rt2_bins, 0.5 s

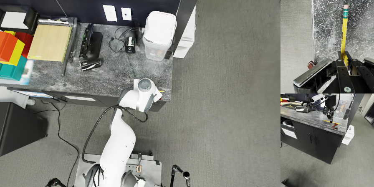R 830 -141 39, 22 -15 -96, 97 11 20, 7. Camera 538 -96 1039, 25 4 -97, 14 -99 0

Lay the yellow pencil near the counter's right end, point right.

0 126 128 116 128 128 128 255
